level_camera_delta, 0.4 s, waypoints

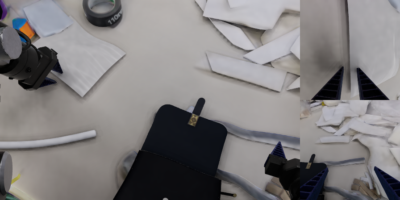R 308 656 161, 23 61 76, 96 2 -30, 103. L -265 859 432, 22 94 26, 59 -34 73, 30. Camera 879, 0 92 39, 100 0 0

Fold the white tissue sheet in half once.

L503500497500500500470
